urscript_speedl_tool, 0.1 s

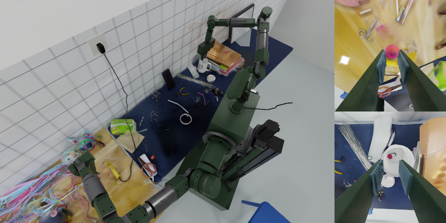R 297 1011 1157, -3 100 -2, 72 3 69, 28. L -393 1027 214, -1 99 11, -31 -11 94, 21. Camera 1162, 0 85 53, 100 0 0

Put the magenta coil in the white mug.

speedl(in_tool([0.000, 0.000, 0.000, 0.00, 0.00, 0.00]), a=5) # right
rq_move(175) # right
speedl(in_tool([0.003, 0.020, -0.103, -0.21, -0.01, 0.16]), a=5) # left
rq_move(255) # left
